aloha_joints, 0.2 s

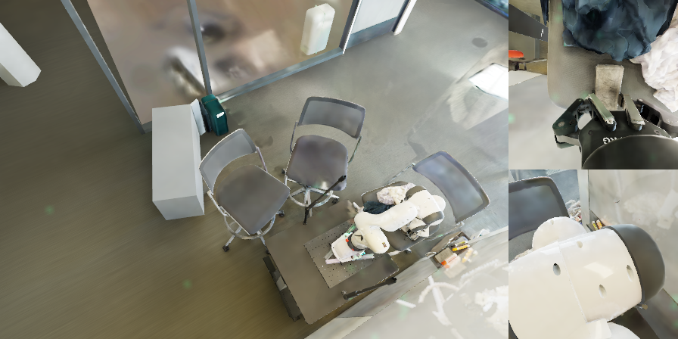R joints -1 29 -9 -142 -1 172 68, 455 -90 -13, 2 -7 -100, 97 25 0, 51. Camera -826 -131 1980, 20 44 -87, 91 -42 0
[-0.013, 0.498, -0.149, -2.474, -0.025, 3.004, 1.189, 0.58]

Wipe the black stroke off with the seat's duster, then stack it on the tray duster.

[0.080, 0.450, -0.230, -2.474, -0.072, 2.928, 1.212, 0.13]
